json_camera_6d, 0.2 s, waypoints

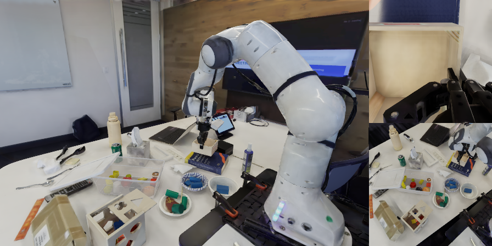R 107 146 1128, -4 95 30, -45 25 -86, 6. Camera 650, 3 -94 -33
{"arm": {"position": [0.107, 0.146, 1.128], "rotation": [0.893, 0.175, -0.415, -0.448, 0.253, -0.858], "gripper": 0.006}}

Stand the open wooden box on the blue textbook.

{"arm": {"position": [0.104, 0.150, 1.145], "rotation": [0.901, 0.172, -0.399, -0.433, 0.282, -0.856], "gripper": 0.000}}
